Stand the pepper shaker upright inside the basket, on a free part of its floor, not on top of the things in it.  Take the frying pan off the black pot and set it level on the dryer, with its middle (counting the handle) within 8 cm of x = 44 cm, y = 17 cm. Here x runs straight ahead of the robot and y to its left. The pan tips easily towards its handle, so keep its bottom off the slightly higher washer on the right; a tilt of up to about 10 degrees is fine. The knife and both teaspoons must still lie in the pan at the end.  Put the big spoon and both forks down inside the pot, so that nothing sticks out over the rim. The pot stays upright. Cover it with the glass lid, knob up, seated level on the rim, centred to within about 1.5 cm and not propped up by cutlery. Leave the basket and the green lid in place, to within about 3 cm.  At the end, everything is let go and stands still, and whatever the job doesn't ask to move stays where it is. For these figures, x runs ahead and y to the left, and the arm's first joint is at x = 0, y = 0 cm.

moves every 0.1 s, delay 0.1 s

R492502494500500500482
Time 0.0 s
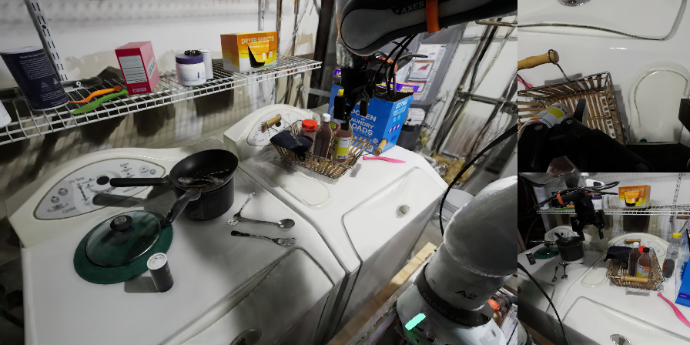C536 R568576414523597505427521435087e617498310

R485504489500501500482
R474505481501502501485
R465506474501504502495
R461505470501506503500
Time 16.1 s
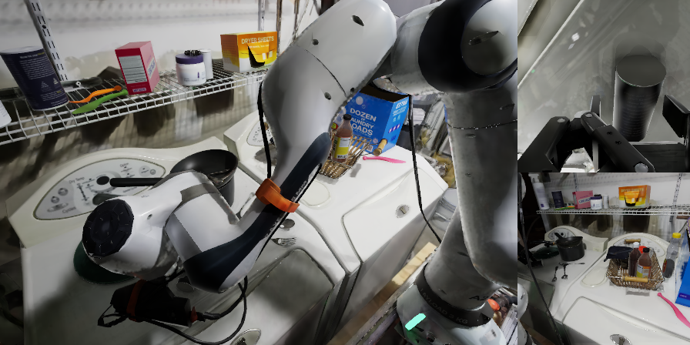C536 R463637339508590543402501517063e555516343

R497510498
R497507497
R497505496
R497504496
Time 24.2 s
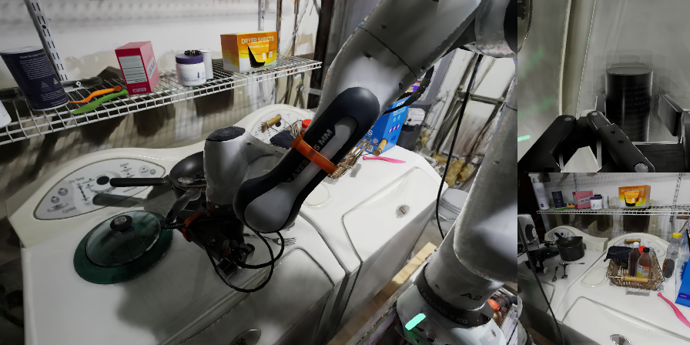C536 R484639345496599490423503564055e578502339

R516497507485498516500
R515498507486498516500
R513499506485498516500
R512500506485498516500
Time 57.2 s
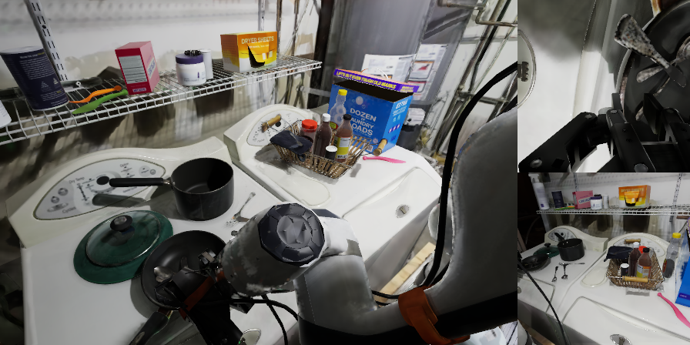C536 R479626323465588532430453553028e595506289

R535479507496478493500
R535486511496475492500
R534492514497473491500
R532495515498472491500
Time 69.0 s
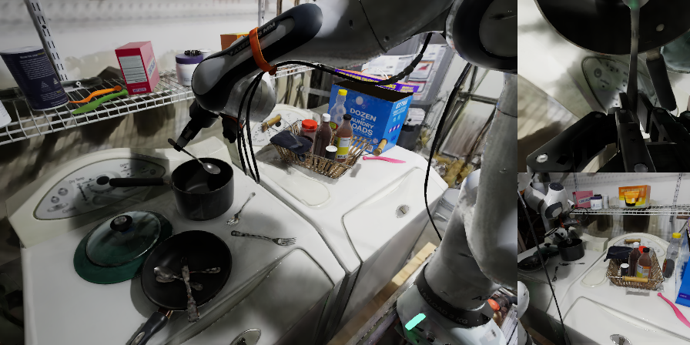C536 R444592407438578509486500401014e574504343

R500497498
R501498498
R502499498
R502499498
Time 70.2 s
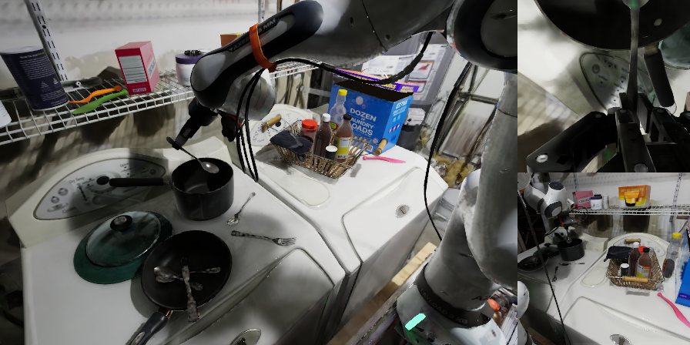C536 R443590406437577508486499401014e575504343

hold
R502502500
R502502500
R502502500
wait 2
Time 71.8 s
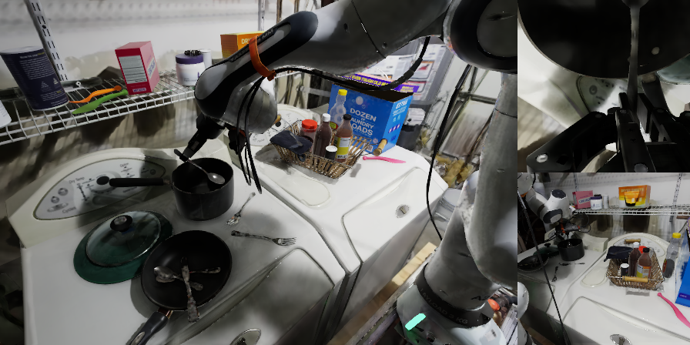C536 R448601405437578507487498401014e574505344

R501546507
R499535507
R497530507502501498490
R495525506501501496490
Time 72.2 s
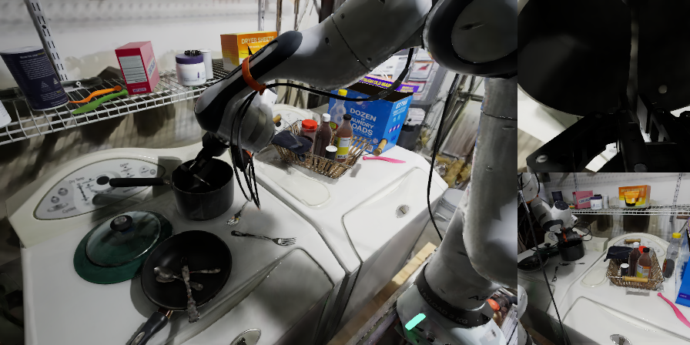C536 R450614405438578507487498401014e570508347

R494522505501501495490
R494520506501502494490
R493519506500502493490
R492517505500502493490
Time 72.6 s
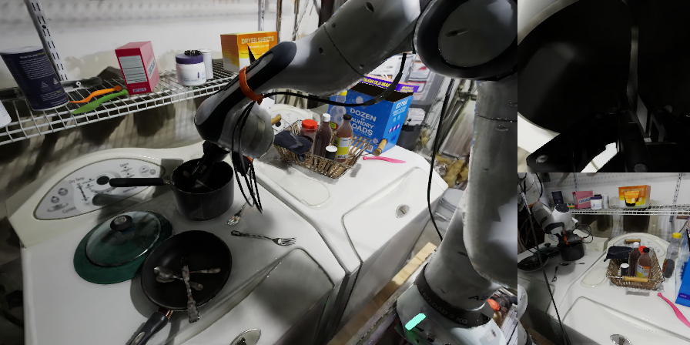C536 R451619405442581507487499401014e568509348

R492515505499502494490
R493515505499502494490
R493516505499501493490
R494517505499501493490
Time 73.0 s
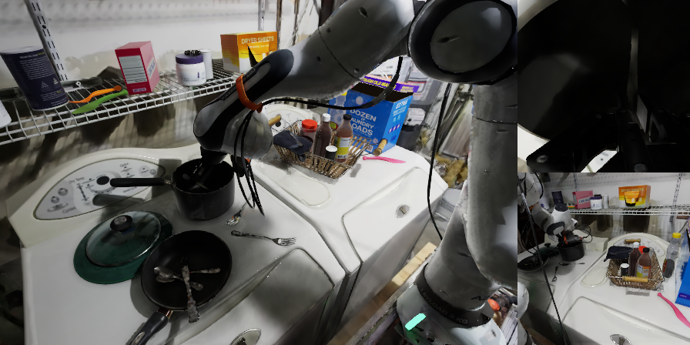C536 R451621405446584507487500401014e566510348

R493517505499501493490
R493514505499502495490
R493512505499502496490
R493510505
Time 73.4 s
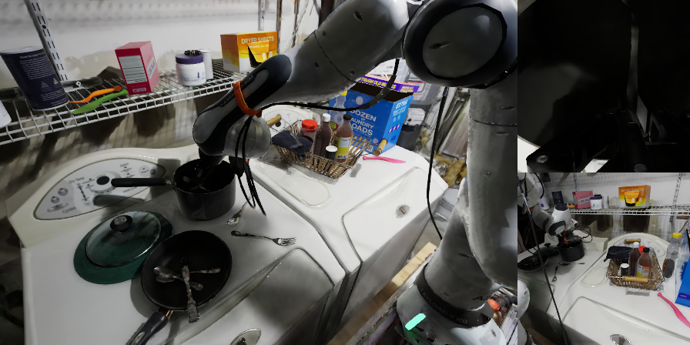C536 R451624405450586507487500401014e564511348

R493508505
R493508505
R493508505
R494507504
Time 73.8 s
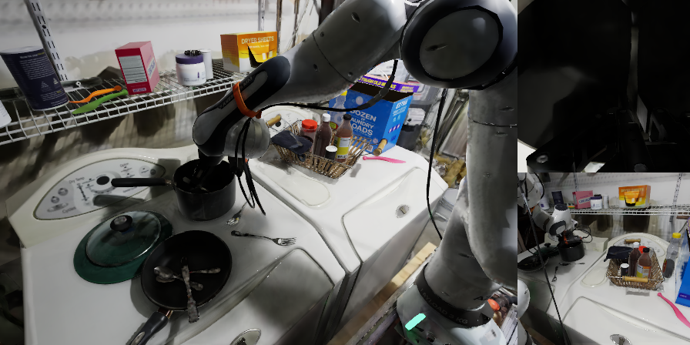C536 R451624406451587506486499401014e564511348

R494505503
R496502502
R497500501
hold
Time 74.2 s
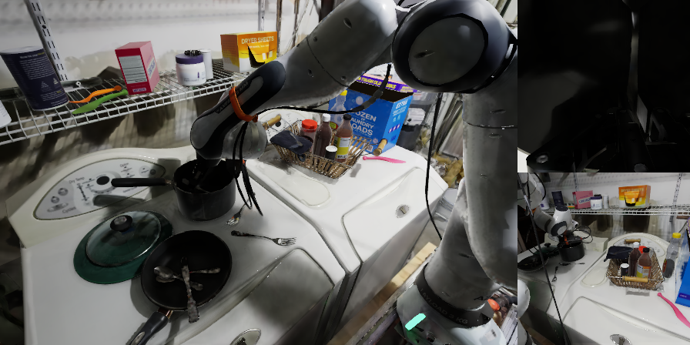C536 R449626407452588507485499401014e562513348

hold
R501498499
R501498499
R501499499
R501499499
R501499499
R501499499
hold
R501499499
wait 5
R501499499500500501514
R501499499500500501512
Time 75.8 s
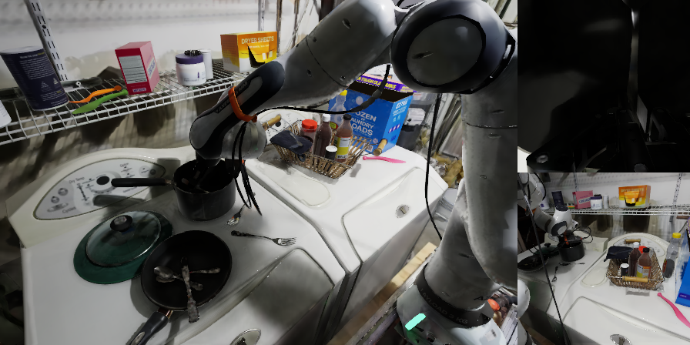C536 R449626407452588507485500401014e561513348

R501499499500500501512
hold
hold
R502500500
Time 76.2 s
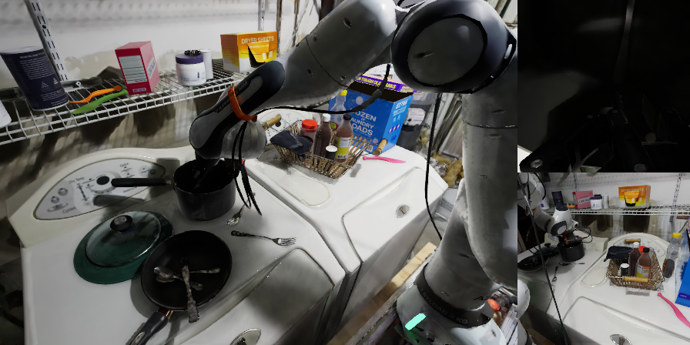C536 R449626406452587507485499401026e562513348

R502500500
hold
hold
hold
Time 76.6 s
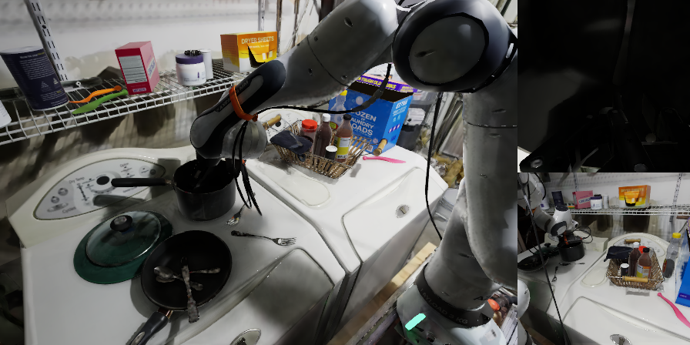C536 R449626406452587507485499401026e562513349

hold
R502491500
R504482500
R509471498500500499500
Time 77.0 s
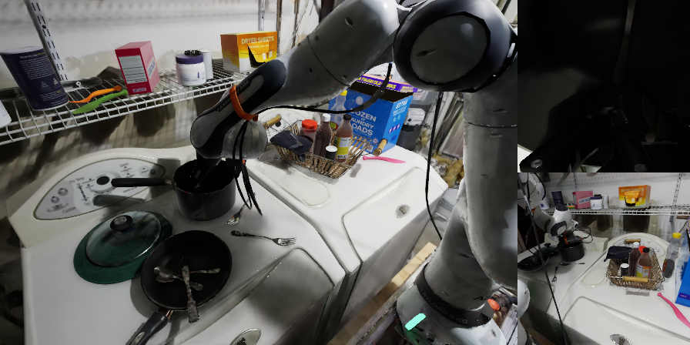C536 R449625406451587507485499401026e563512348

R514463495
R521462489499500495500
R527463483498501493500
R531469476497501491500
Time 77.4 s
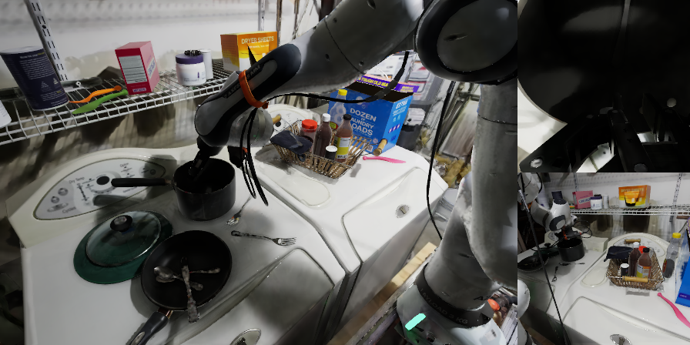C536 R451615406451587507486501401026e569508345

R535475471497502489500
R537481468497503488500
R538485468498503488500
R539489468498503487500
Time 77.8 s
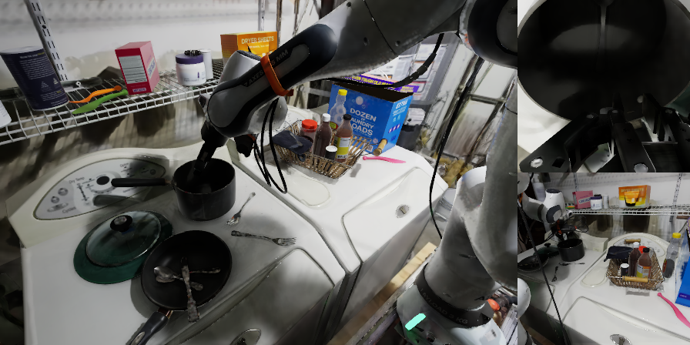C536 R459606398458590505487500401026e578502340

R540492468498503487500
R541496469498504487500
R541499470498504487500
R540504471499504488500
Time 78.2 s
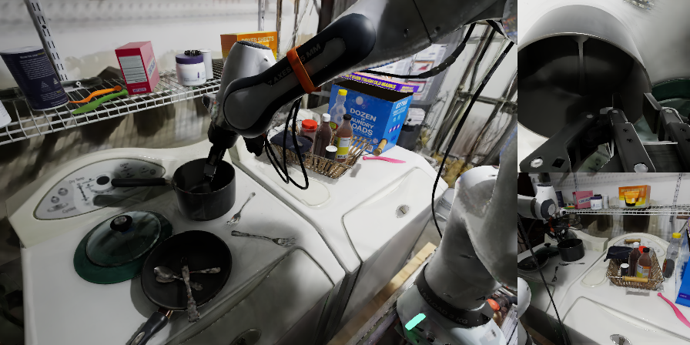C536 R469604388468595503486499401026e587499336

R539508472499504488500
R538514473499504488500
R536519475499504487500
R534524479500504487500
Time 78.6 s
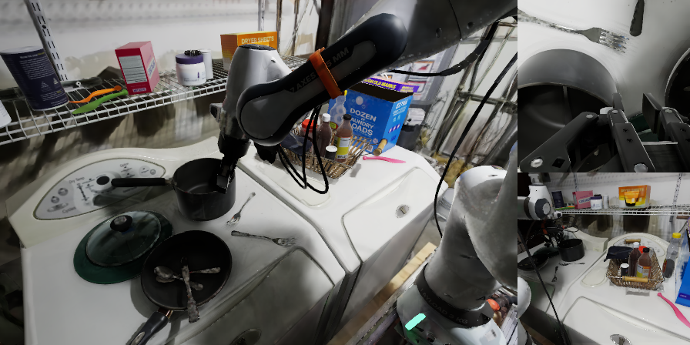C536 R480607378478598501485498401026e593497333

R531528483500504487500
R528531487500504488500
R524532490500504488500
R516524495501504491500
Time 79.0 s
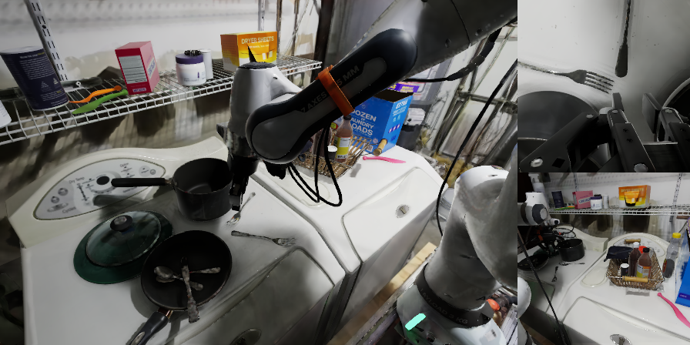C536 R489616372488599500484498401026e594497332

R511524498501503492500
R507523501501503493500
R506523502501503493500
R504521503502503494500
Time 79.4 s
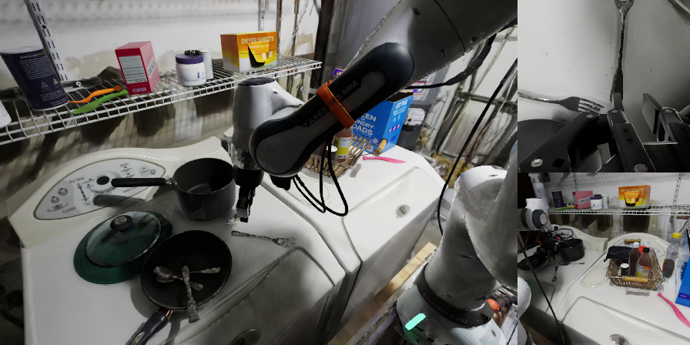C536 R493623369494600498484497401026e592497333

R500515504502503495500
R498513505503503497500
R496512506503503497500
R496513507503503498500
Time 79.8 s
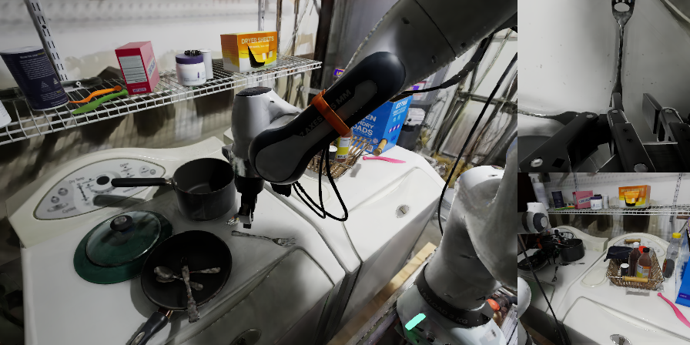C536 R495627368497600497483497401026e590498334

R496513507503503498500
R496514507503503498500
R496514507503503498500
R496511507503503498500
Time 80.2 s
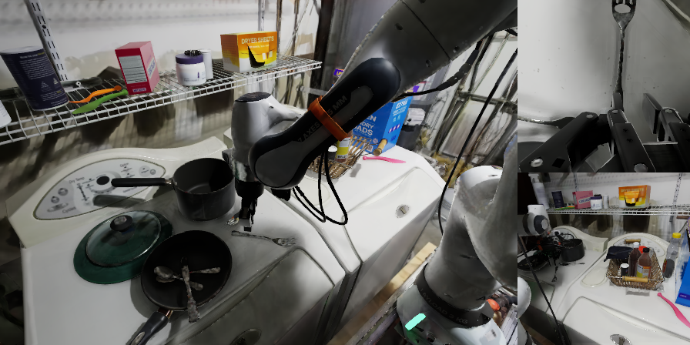C536 R496630368498600497483497401026e588498334

R495508507503503498500
R495505507503502499500
R495503507503502499500
R495503507503502499500
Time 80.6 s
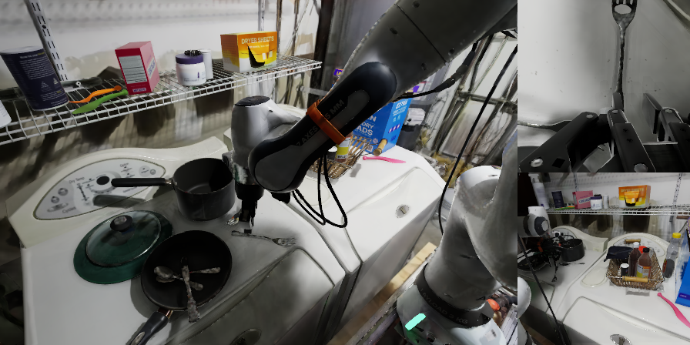C536 R496631367498600498483497402026e587499335

R495503507503502499500
R495503506502502499500
R495502505
R496501504
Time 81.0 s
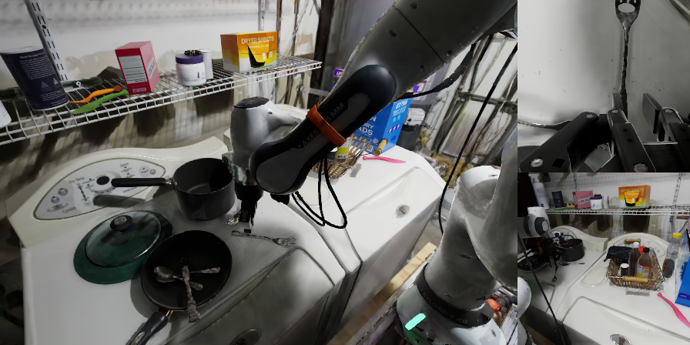C536 R495632368499600500482499402026e587499335

R496500503
R498500502
hold
hold
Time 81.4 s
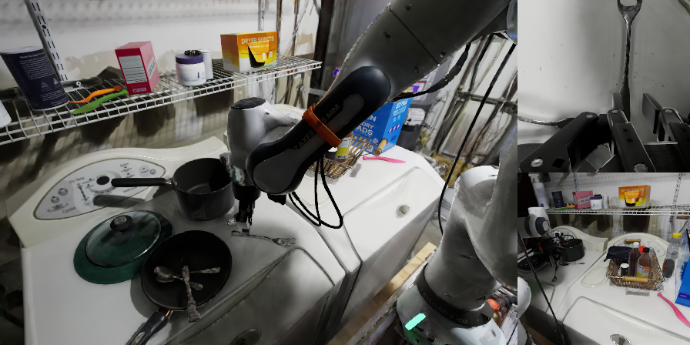C536 R494632369499600500481500402026e585499335

R502499500
R502499500
R502499500
R502499500
R502499500
hold
R501499499
R501499499
R501499499
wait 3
R500504499
R500509499500501500500
R500514499
R500517499
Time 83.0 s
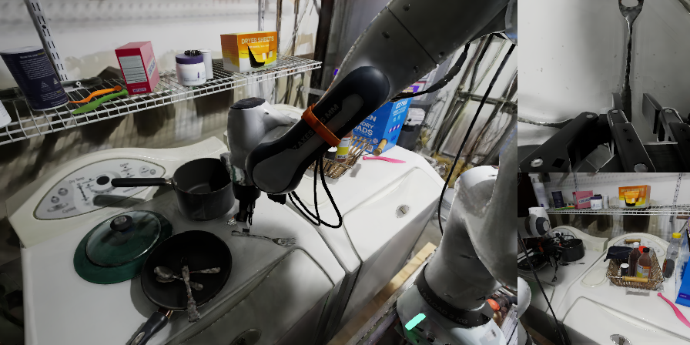C536 R495632369500600500481500402026e585499335

R499516500
R498516500
R497515501
R496514501
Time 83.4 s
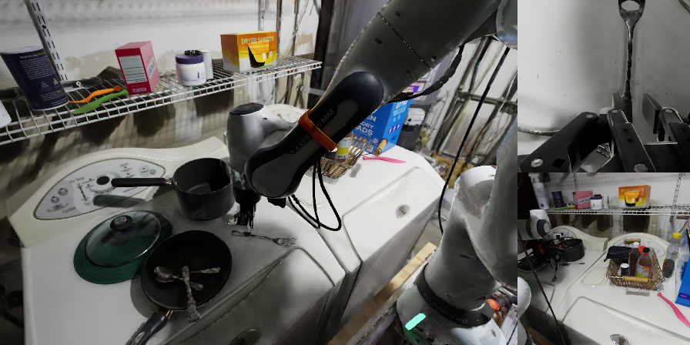C536 R495635369501600499481500402026e583500336

R496514501
R497515501
R497513501
R497510500
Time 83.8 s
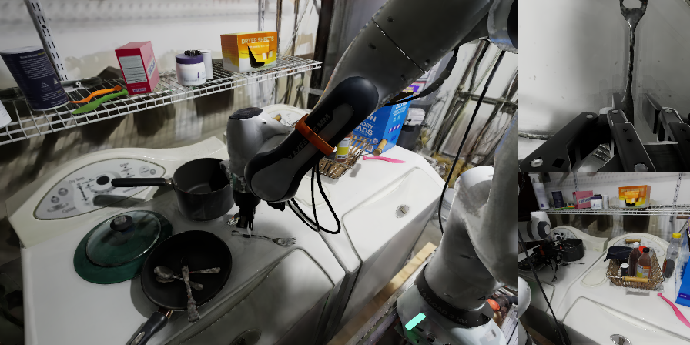C536 R495638369501600499481500402026e581501337

R497508500
R497506501
R497506501
R497506500
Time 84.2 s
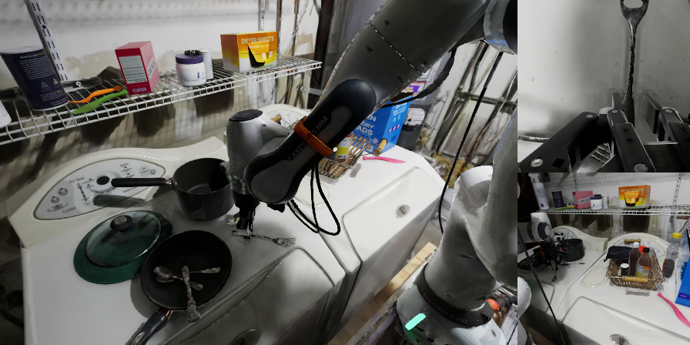C536 R495639369501600499481500402026e580501337

R499506500
R500504499
R501502499
hold
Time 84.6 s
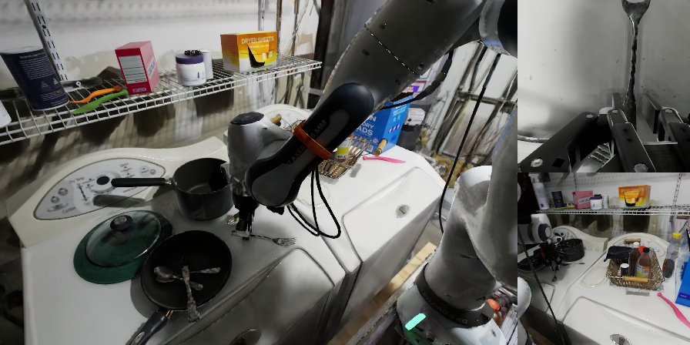C536 R494640369500600500480500402026e580501337

hold
hold
hold
R500499500500500500474
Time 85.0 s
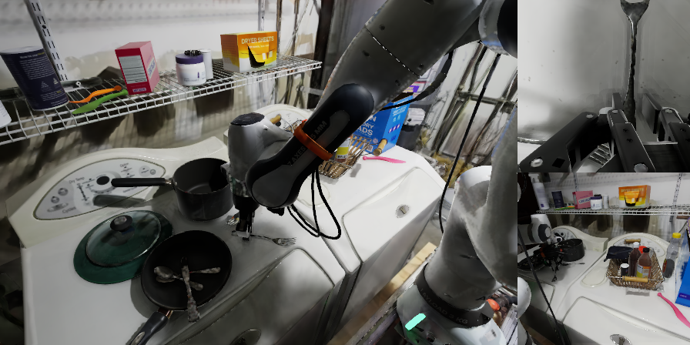C536 R494640369500600500480500402026e580501337

R500499500500500500474
R500499500500500500477
R500499500500500500486
R500499500500500500488
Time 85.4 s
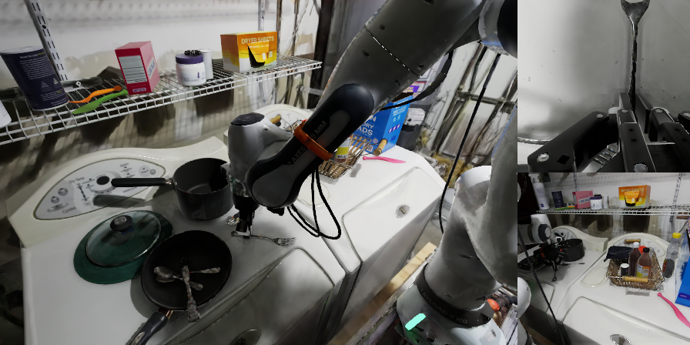C536 R494640369500600500480500402012e580501337

R500499500500500500488
R500499500500500500488
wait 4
R500490500
R500480500
R498467502500501501490
R498457503500503502490
R495452506501505504490
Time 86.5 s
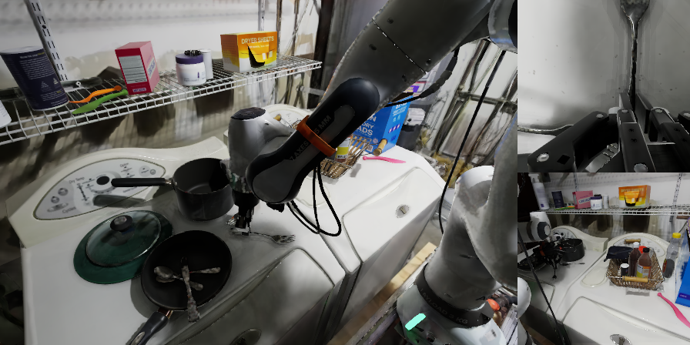C536 R493636370498600501479500402012e583500336

R493450507501507505490
R491452507501508506490
R490453508501509507490
R488455509501509508490
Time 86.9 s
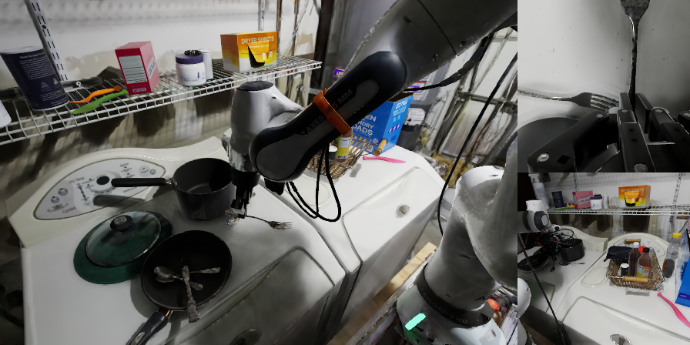C536 R490622373490599504473501404012e591498333

R488456509501510508490
R486457511502511508490
R484458512502511509490
R482460515503511509490
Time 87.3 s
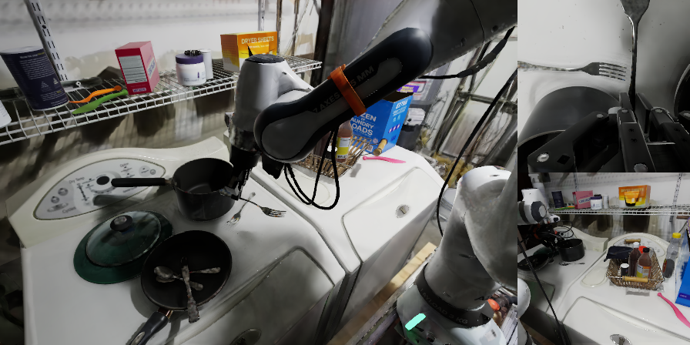C536 R486609376481598508463500407012e598497331

R480461519504511509490
R478464522505511509490
R476466524505511510490
R474469526506511510490
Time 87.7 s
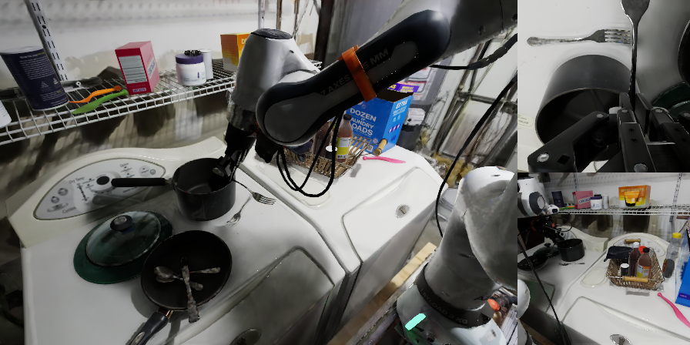C536 R481597382473595515452500412012e601496329

R473470528506511509490
R472473530506510509490
R470475532506510508490
R468479535506511508490
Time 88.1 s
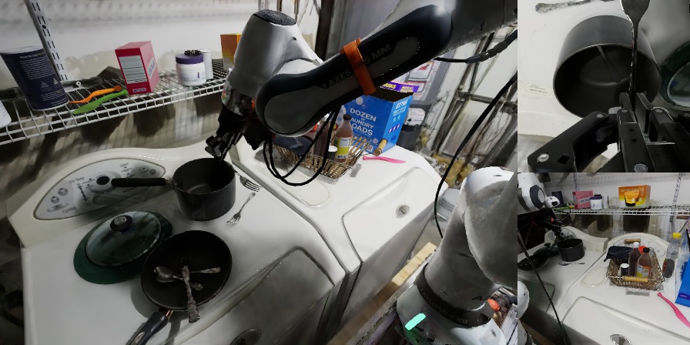C536 R475587389465590525442500418012e601496329

R466483536506511508490
R463488538506511508490
R462491539506511508490
R461497541507511508490
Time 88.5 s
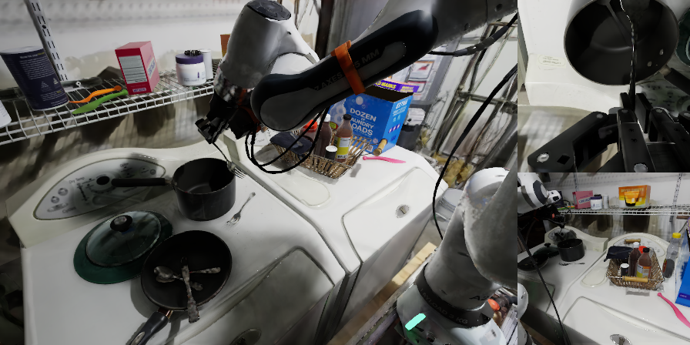C536 R468580399461584536433501426012e597497330

R460501542507511508490
R461509542507511508490
R461515542507510508490
R465525536506509506490
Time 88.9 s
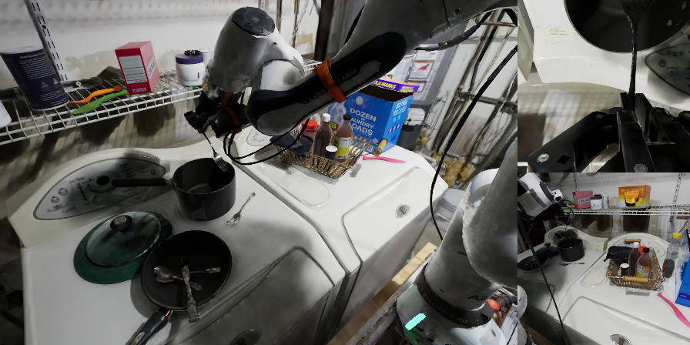C536 R460579410459577548425501434012e589498336

R469533531504507505490
R477541520502504503490
R484546512
R490548506
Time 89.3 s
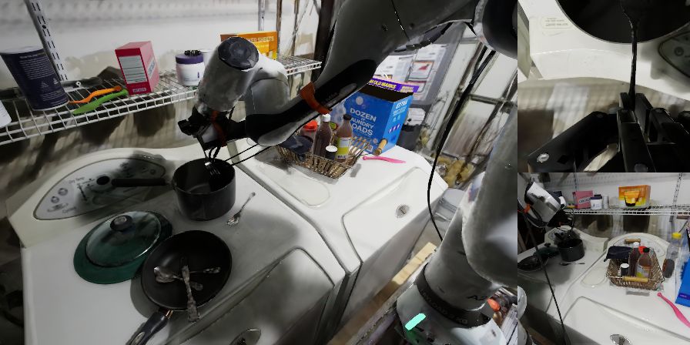C536 R455588416459573555420500440012e581502342

R493548503
R494548500
R496549498
R495536499
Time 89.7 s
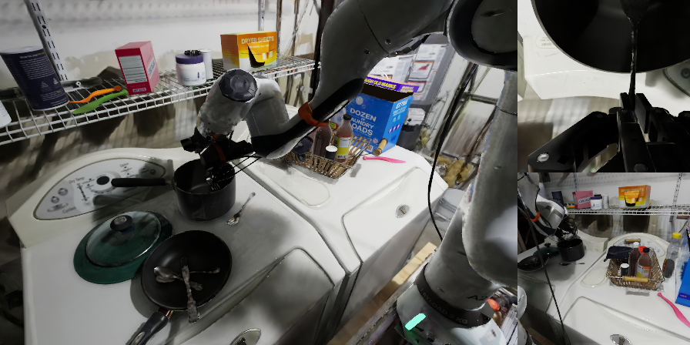C536 R455601417459572555420500440012e576504346

R496534499
R496530500
R496529500
R496523501
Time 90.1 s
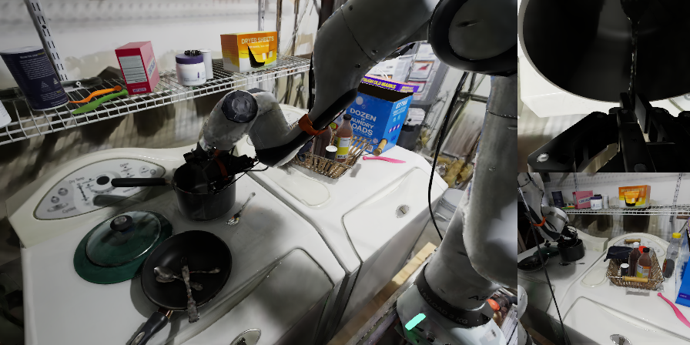C536 R455610415459573555420500441012e573506348

R495521501498499498490
R495519501497499497490
R494518501496499497490
R494517501496499496490
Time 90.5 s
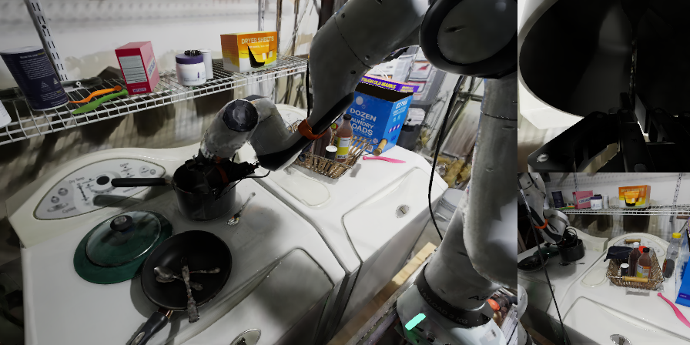C536 R456615415460574554419499441012e571508349

R495517501496499496490
R495517501496498496490
R495517501496498495490
R495516502496498496490
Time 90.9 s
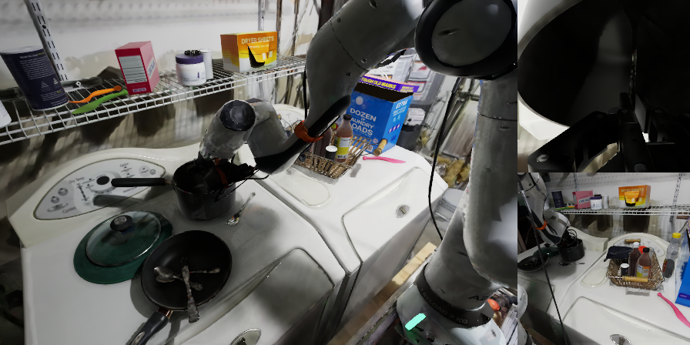C536 R456618414462577552419499442012e570508350

R495513503497498496490
R495511503499498497490
R494509503499498498490
R494508503
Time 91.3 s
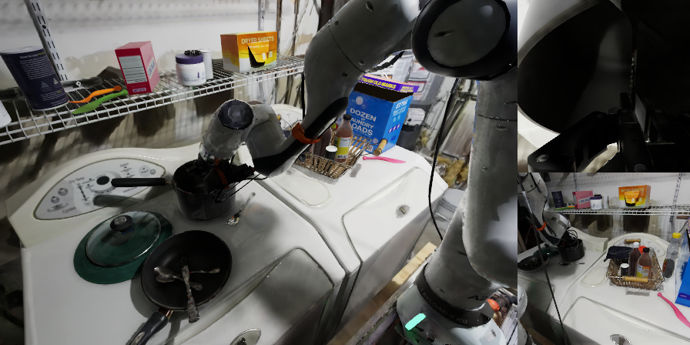C536 R456620414463578550419499442012e569509351

R494507503
R494507503
R494506503
R495505503
